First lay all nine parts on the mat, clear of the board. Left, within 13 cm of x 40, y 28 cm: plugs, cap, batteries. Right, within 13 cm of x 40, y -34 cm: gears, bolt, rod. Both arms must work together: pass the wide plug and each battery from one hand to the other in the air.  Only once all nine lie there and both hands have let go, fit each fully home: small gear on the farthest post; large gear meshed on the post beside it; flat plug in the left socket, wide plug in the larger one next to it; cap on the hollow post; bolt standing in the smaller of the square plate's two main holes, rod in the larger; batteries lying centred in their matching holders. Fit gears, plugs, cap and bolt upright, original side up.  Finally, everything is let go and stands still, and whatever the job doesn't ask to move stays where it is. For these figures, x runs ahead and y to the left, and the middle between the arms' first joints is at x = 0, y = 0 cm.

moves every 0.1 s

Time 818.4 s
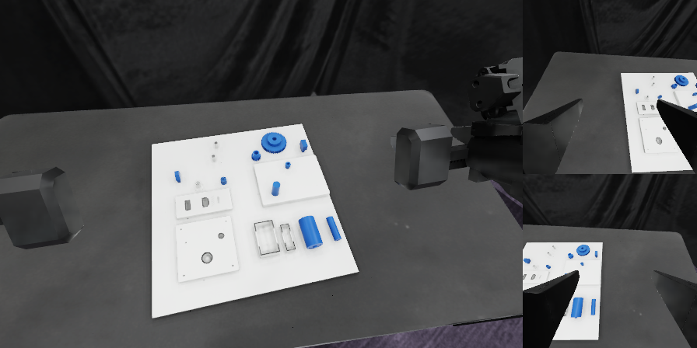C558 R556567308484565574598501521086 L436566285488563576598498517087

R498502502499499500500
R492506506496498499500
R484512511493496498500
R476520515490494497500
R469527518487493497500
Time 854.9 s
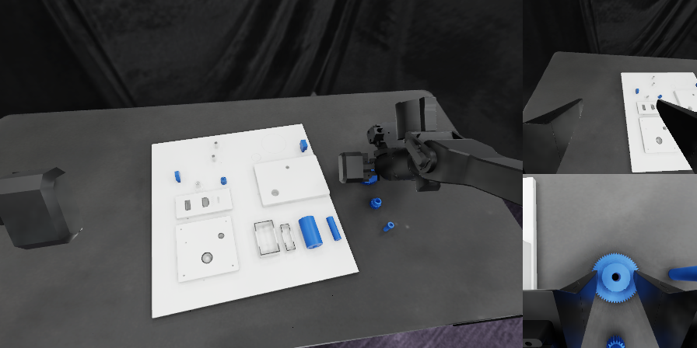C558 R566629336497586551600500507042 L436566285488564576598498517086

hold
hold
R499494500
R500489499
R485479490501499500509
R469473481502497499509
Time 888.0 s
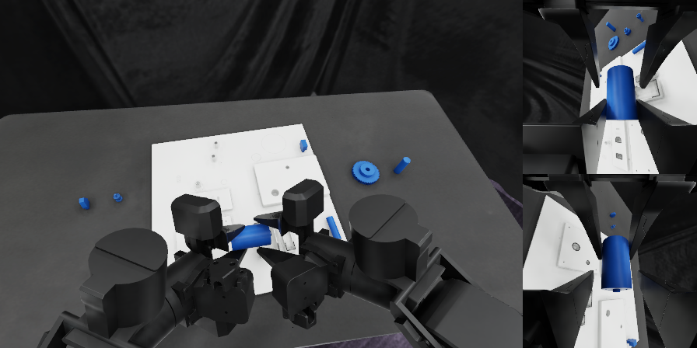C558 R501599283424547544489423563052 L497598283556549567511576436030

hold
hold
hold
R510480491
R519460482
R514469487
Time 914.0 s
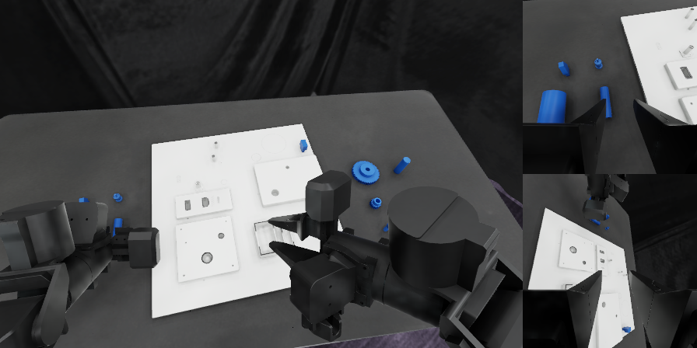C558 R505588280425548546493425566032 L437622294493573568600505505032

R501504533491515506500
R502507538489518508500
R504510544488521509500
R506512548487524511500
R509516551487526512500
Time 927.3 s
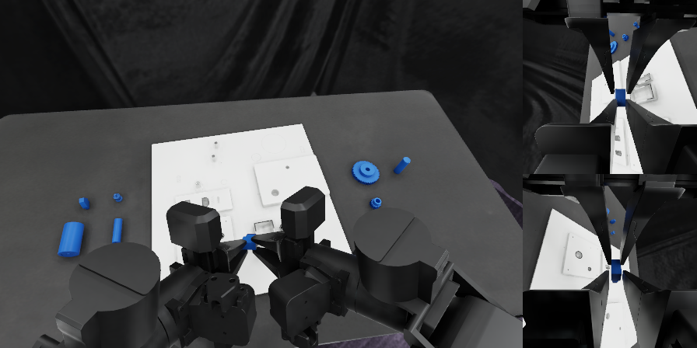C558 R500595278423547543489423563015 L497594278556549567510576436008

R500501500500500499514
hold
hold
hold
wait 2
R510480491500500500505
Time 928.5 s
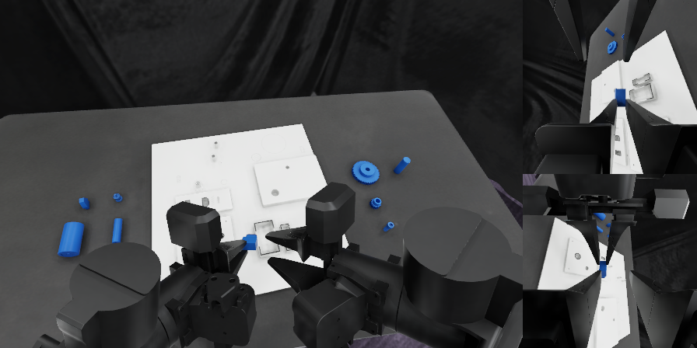C558 R504584274423547544489423563033 L497594278556549566510576435008

hold
L496501502498498499500
L481511508492492499500
L462521515484484498500
L443529518477475497500
L429535514472469495500
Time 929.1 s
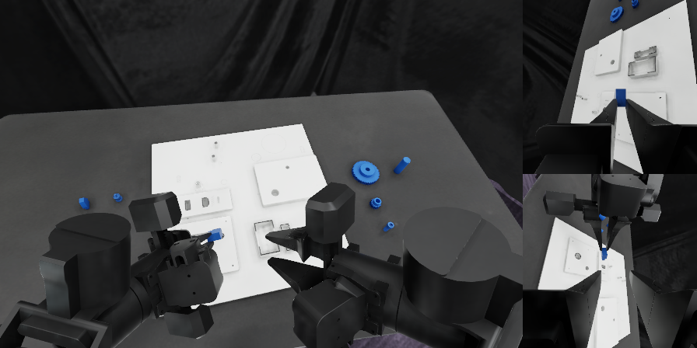C558 R504585274423547543489423563033 L484601283544561566526562426008

L421537507470465492500
L419537496470463489500
L423534486471462488500
L431529479474464488500
L444522477478469488500
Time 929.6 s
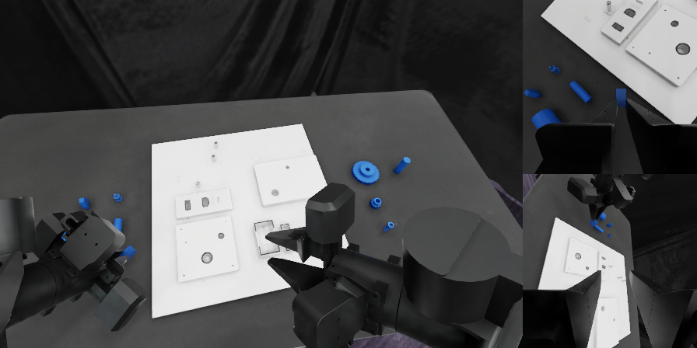C558 R504585274423547543489423563033 L442619279518587545582512444008

L458516479484476490500
L477509487490485493500
L492504494496494497500
hold
hold
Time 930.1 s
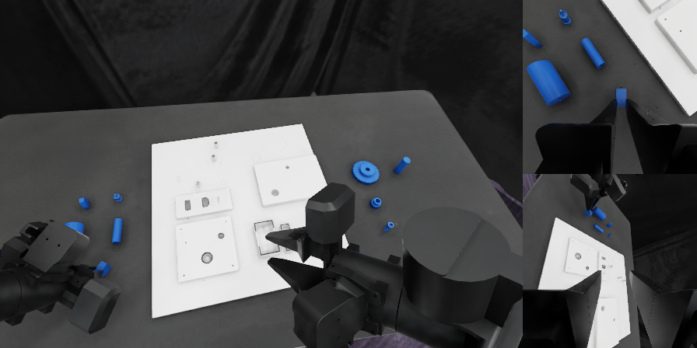C558 R504585274423547543489423563033 L434623274517591537591500459008

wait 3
L500506501
L499512501
L499511500
L500508500
L500508500
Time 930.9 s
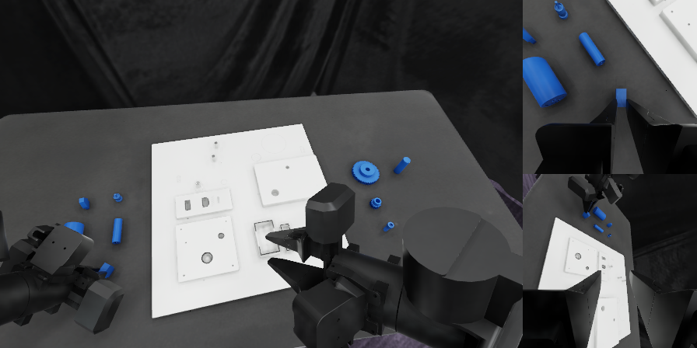C558 R504585274423547543489423563033 L433627275517591538591500459008

L500507500
L500505499
L500502500500500500523
L501501499499500500523
L500501500499500500514
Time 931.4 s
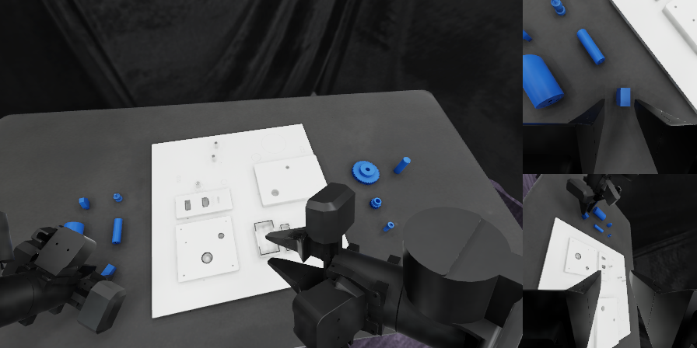C558 R504585274423547543489423563033 L434628275517591537591500459032

hold
hold
hold
hold
L500494500
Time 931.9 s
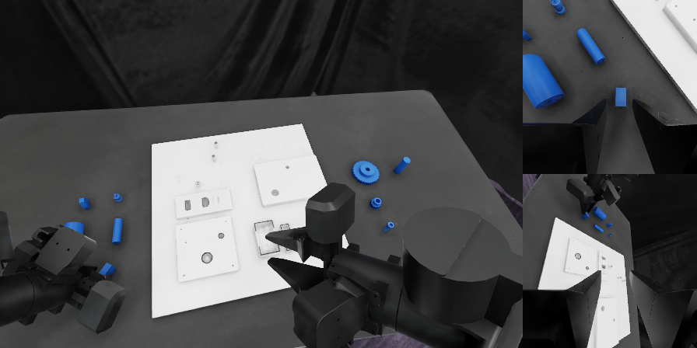C558 R504585274423547543489423563033 L433628275517591537591499459030

L500489500
L499485504498496499500
L498485509495493499500
L498484511494491499500
L498485511494492499500
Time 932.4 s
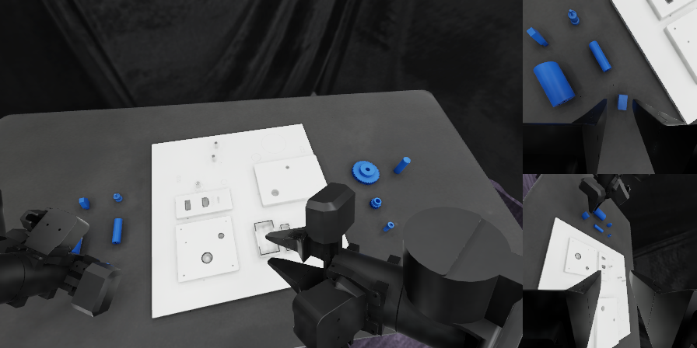C558 R504585274423547543489423563033 L433622277515593534594497466030

L499491506496495499500
L500497502
hold
hold
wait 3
R501501503498502500500
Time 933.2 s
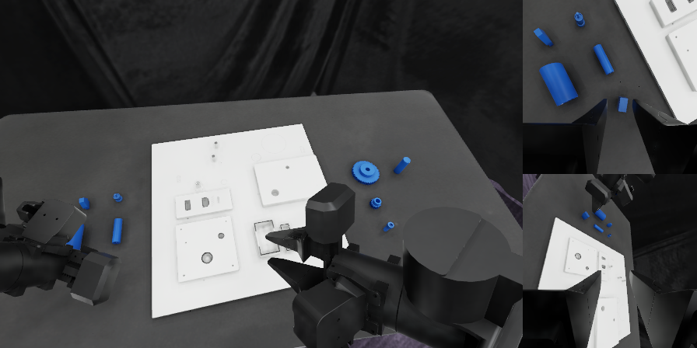C558 R504585274423547543489423563033 L432620279515594531595495471030

R503501513494506500500
R509503528489513499500
R516504542483521499500
R523508552479527500500
R532512560475532501500
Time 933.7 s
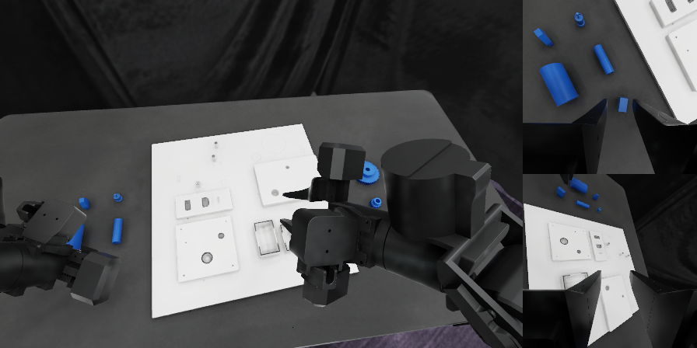C558 R512587292439560552512442581033 L432620279515594531595495471030

R542515565473537502500
R552518567473541503500
R561523564473544503500
R571527560473547504500
R576530551475547505500
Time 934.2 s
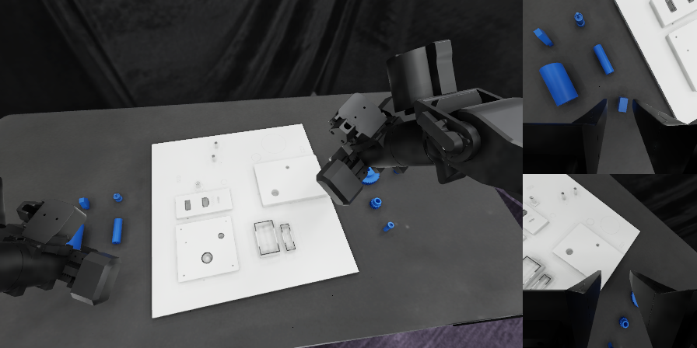C558 R541598324476584549573482566033 L432620279515594531595495471030

R580532542477546505500
R579533532480543504500
R575532522482540503500
R567529513485536503500
R556524507488530503500
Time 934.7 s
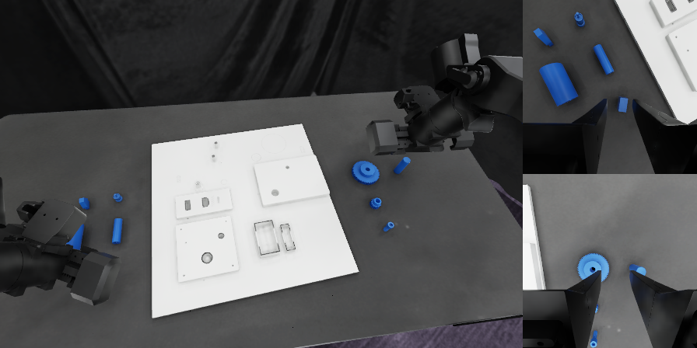C558 R578614337499596528600499505033 L432620279515594531595495471030

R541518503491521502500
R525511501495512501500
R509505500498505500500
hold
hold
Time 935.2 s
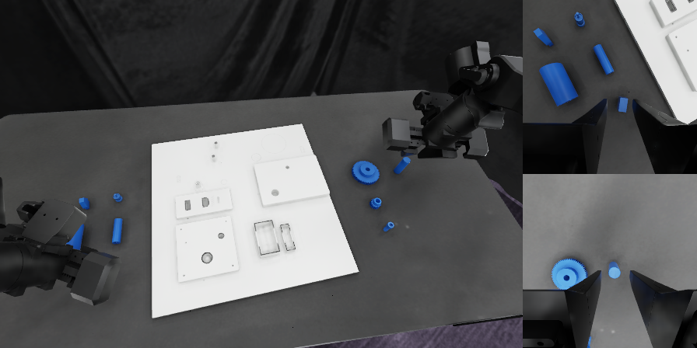C558 R586618337502598522599501489033 L432620279515594531595495471030

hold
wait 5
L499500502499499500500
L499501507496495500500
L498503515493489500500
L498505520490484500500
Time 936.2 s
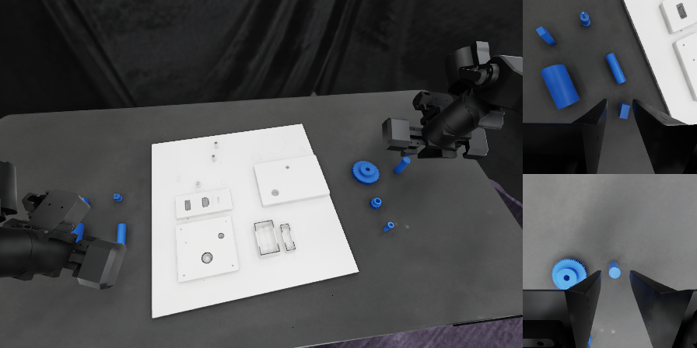C558 R586618337502598522599500489033 L432620282513595527597493477030

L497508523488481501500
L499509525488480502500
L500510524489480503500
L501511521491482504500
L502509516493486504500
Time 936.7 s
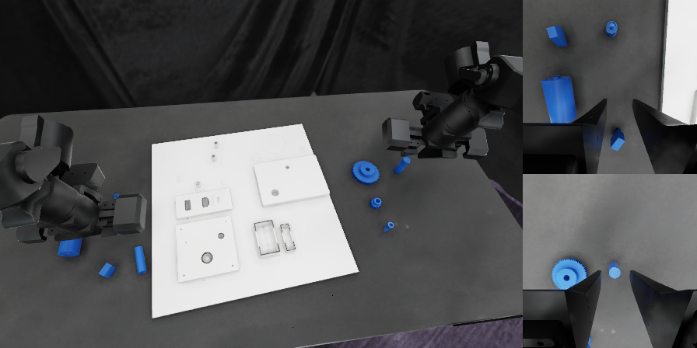C558 R586618337502598522599500489033 L432625293502599511599497511030

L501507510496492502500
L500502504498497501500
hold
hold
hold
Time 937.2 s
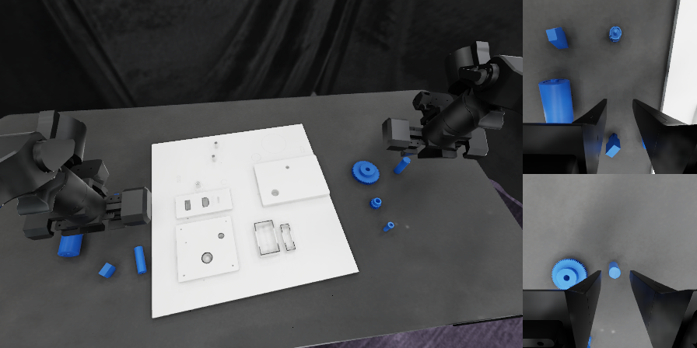C558 R586618337502598522599500489033 L432627296499600507598500518030

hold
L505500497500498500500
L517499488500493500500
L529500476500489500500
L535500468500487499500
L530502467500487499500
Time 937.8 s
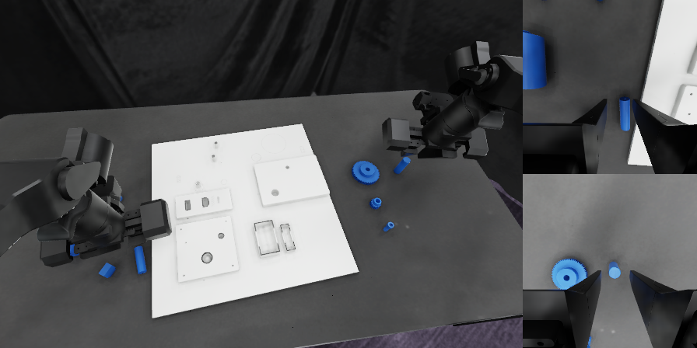C558 R586618337502598522599500489033 L442627288498600507595500530030

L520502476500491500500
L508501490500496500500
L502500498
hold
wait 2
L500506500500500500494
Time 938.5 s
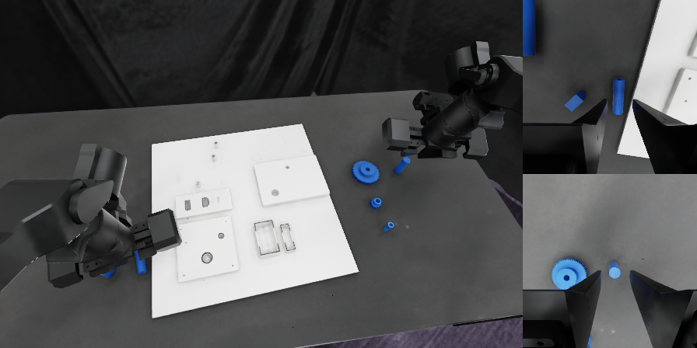C558 R586618337502598522599500489033 L447627282497600507593500538028

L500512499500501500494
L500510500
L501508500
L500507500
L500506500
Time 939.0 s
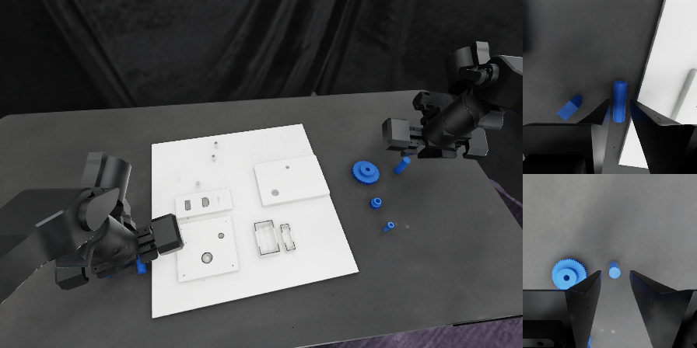C558 R586618337502598522599500489033 L447631282497600507593500537023

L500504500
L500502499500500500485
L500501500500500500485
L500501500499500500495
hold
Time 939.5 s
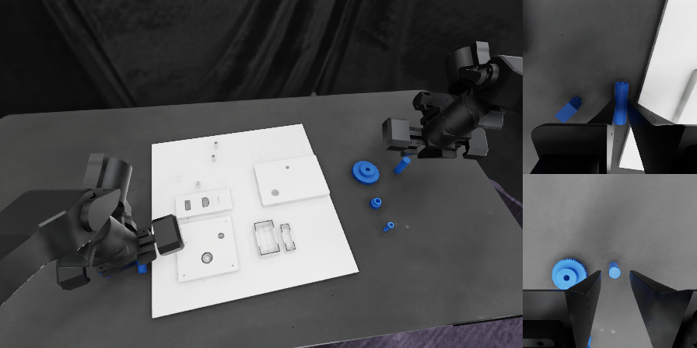C558 R586618337502598522599500489033 L447632282497600507593500537011

hold
hold
L500494500
L500488500
L513479508500501500500
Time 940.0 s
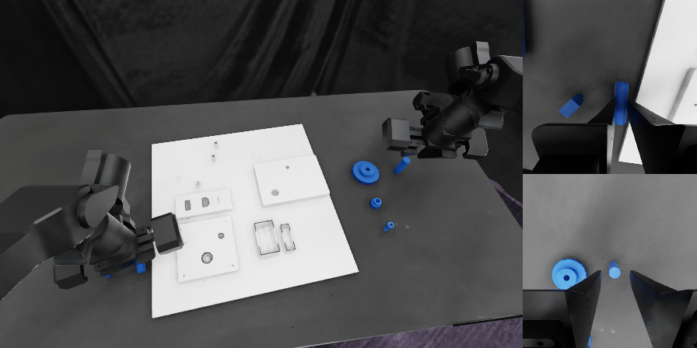C558 R586618337502598522599500489033 L447629282498600506593500537011

L526472515500502500500
L533468520501503500500
L532469519
L519482512
L506494504
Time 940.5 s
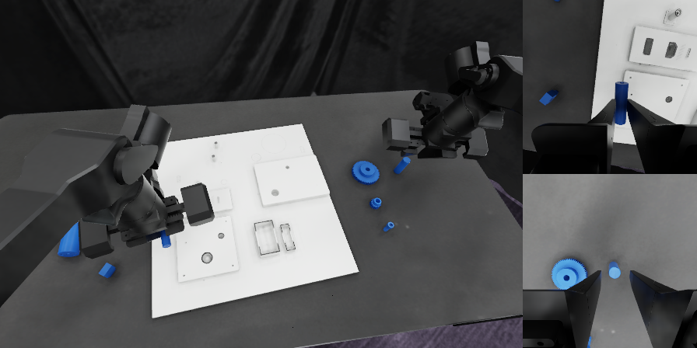C558 R586618337502598522599500489033 L460617290498600507594499534011

hold
hold
hold
L507500503500501500500
L526501510500503500500
L551503517500504500500
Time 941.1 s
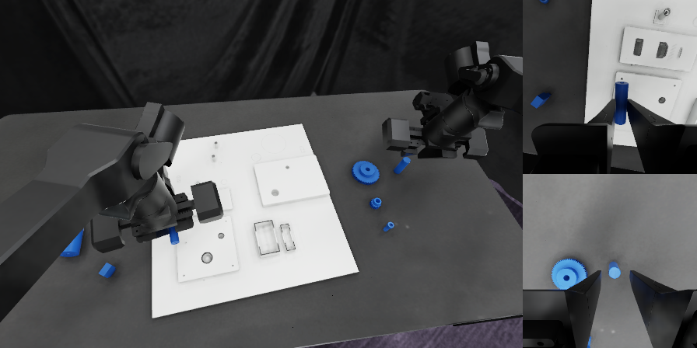C558 R586618337502598522599500489033 L467618292498600507595500531011

L574505518500505500500
L588507513500506499500
L594510504500506499500
L589512494500505500500
L573511489500504500500
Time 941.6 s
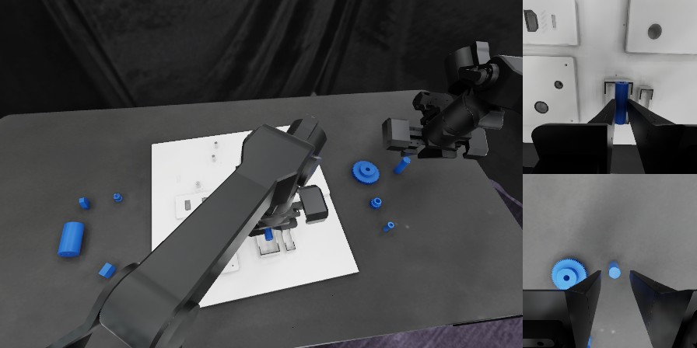C558 R586618337502598522599500489033 L510623295499600507598500522011

L545508491
L518503496
L502501500
hold
hold
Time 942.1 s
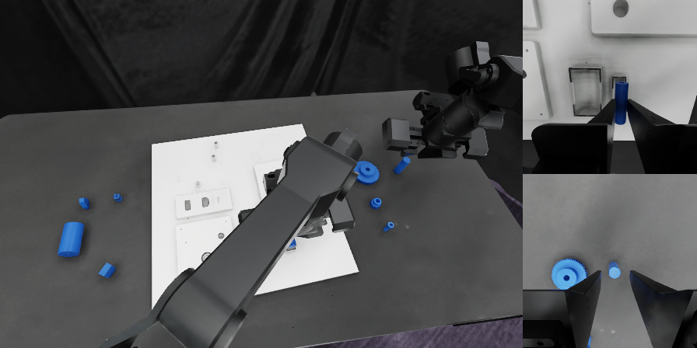C558 R586618337502598522599500489033 L517624293499600507598500521011

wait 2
L500501500
L500503500
L499503500
L499504500
L499504500
L499504500
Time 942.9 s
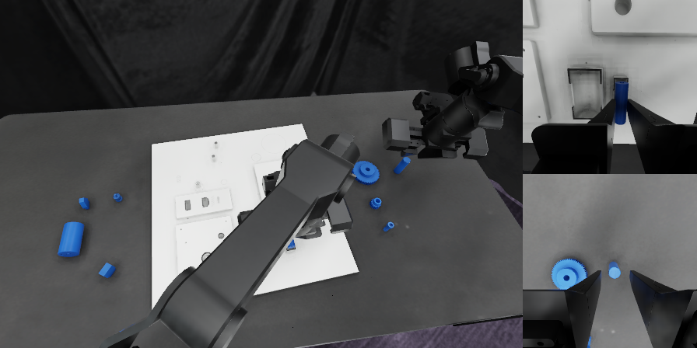C558 R586618337502598522599500489033 L517626293499600507598500521011

L500504500
L500504500
L500504500
L500503500
L500502500
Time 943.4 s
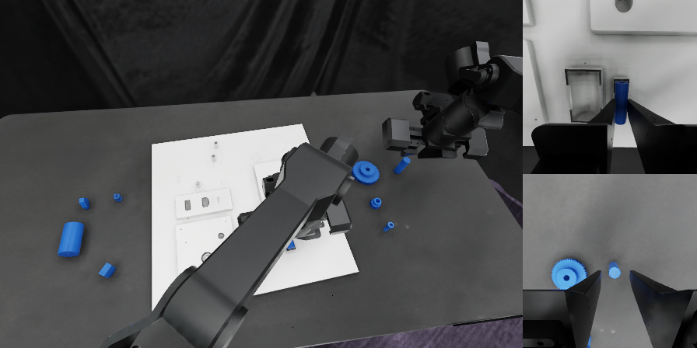C558 R586618337502598522599500489033 L517628293499600507598500521011

L500503500
L500503499
L500503500
L500505499
L500505500
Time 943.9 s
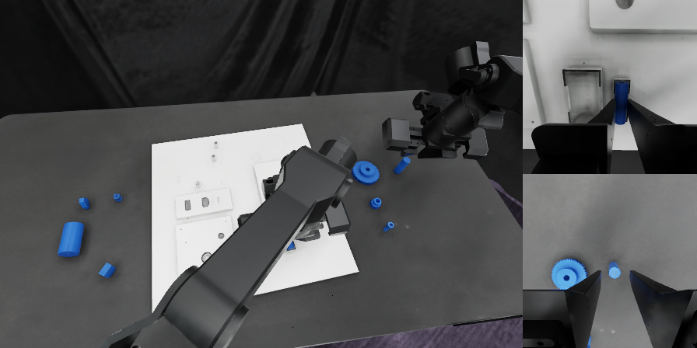C558 R586618337502598522599500489033 L517629293499600507598500521011

L500503500
hold
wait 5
L499500500501500500513
L500500500501500500513
L500500500500499500509
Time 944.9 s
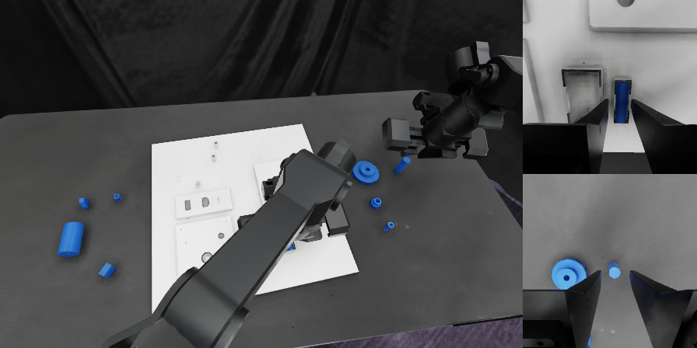C558 R586618337502598522599500489033 L517630293498600508598500521024

hold
hold
hold
hold
L499493500
L500485500
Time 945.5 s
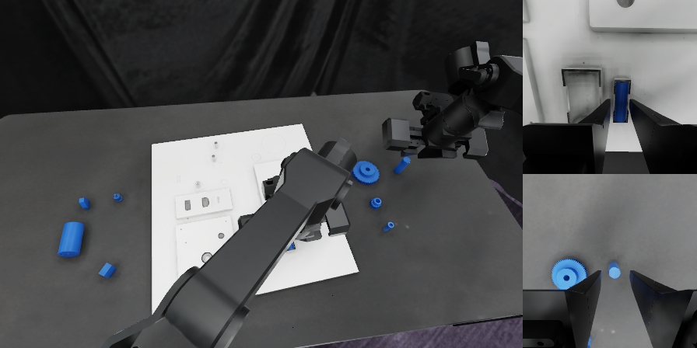C558 R586618337502598522599500489033 L517628293498600508598500521022

L484476507500501500529
L469472515500501500529
L476482512500500500515
L492493504
hold
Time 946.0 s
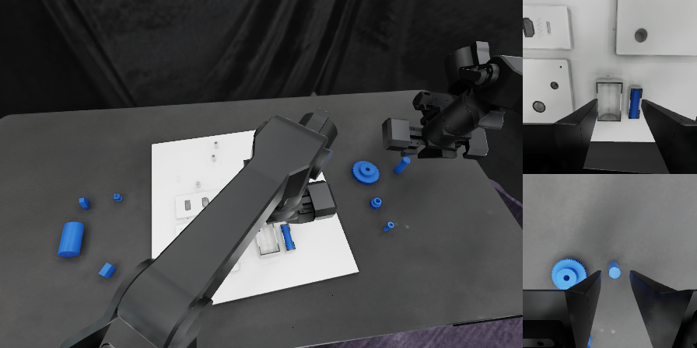C558 R586618337502598522599500489033 L509620296499600508598500521051

hold
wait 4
L495500502
L482501508
L460501514500501501500
L441501519
